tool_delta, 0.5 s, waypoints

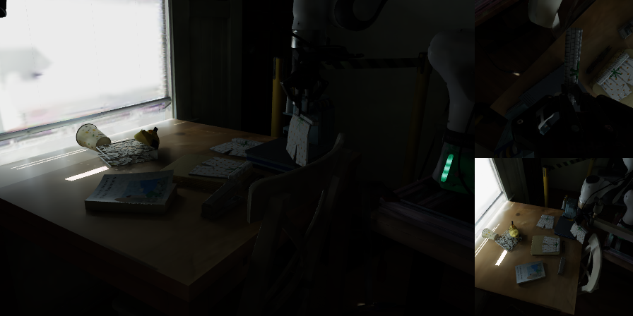R 181 247 1121, -2 100 1, -98 -2 -20, 18. Camera 449, 0 33 95, 100 0 0

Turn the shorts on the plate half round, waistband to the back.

R503494498501502376482
